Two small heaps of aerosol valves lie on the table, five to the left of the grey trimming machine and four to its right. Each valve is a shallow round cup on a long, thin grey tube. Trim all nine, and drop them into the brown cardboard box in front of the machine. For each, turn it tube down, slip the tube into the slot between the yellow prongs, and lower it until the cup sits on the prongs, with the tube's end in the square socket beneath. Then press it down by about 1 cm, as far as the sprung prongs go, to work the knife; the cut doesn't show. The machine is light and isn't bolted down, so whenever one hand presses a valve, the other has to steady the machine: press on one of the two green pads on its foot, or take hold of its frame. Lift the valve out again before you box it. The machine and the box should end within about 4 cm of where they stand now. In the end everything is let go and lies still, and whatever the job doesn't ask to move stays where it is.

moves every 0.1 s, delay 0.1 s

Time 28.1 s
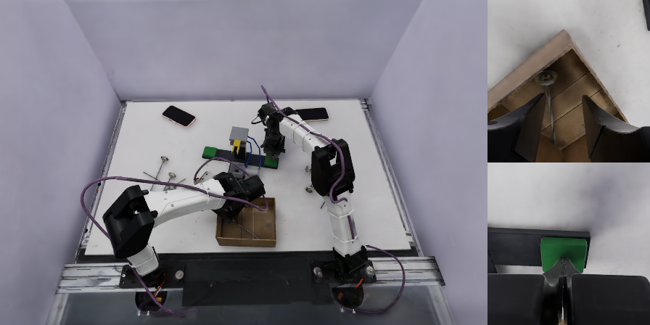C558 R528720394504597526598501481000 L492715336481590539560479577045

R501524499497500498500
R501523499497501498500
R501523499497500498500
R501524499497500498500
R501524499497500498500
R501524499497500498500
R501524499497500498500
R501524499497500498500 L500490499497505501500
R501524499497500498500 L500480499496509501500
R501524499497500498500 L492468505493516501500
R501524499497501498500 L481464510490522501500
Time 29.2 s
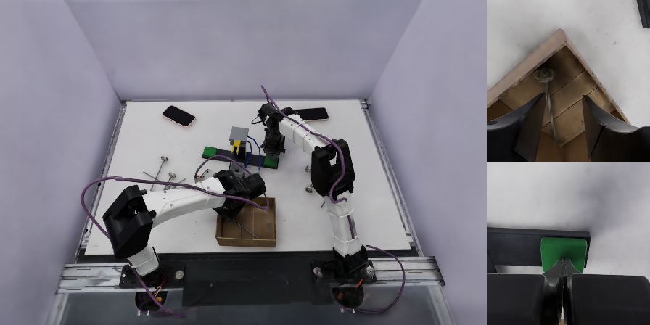C558 R528720394504597526598501481000 L492711337482590539563480575045

R501523499497501498500 L467471516488525502500
R501524499497500498500 L462480517487527503500
R501524499497500498500 L470491510488525503500
R501523499497500498500 L473498510487527503500
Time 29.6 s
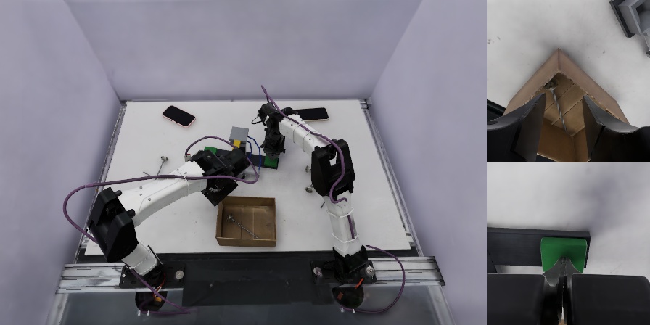C558 R528720394504597526598501481000 L482701344487592536574485566045

R501524499497500498500 L474500513488528501500
R501524499497500498500 L478500514489525499500
R501524499497500498500 L476502518490525499500
R501524499497500498500 L477503519490527498500
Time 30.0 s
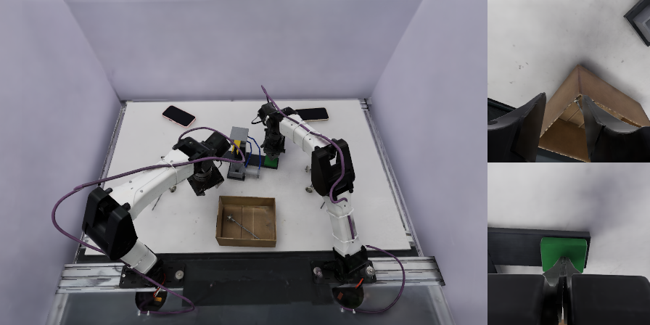C558 R528720394504597526598501481000 L471700349489595528585494552045

R501524499497500498500 L481506517491524498500
R501523499497500498500 L478510520490525499505
R501524499497500498500 L477513520489526499505
R501523499497501498500 L481512519490524498500
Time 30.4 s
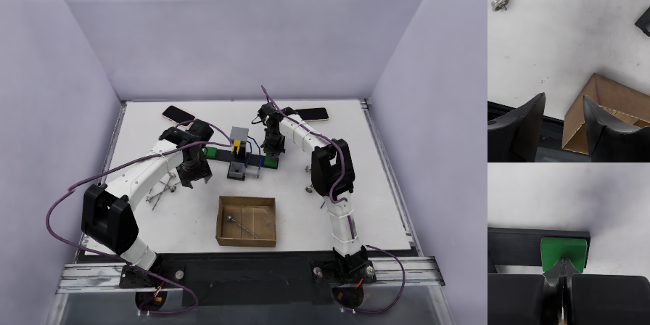C558 R528720394504597526598501481000 L462700354493597522593498537048

R501523499497501498500 L477514521490524498500
R501523499497500498500 L476515521490526497500
R501524499497500498500 L480514520491524497500
R501524499497500498500 L477516522491524497500
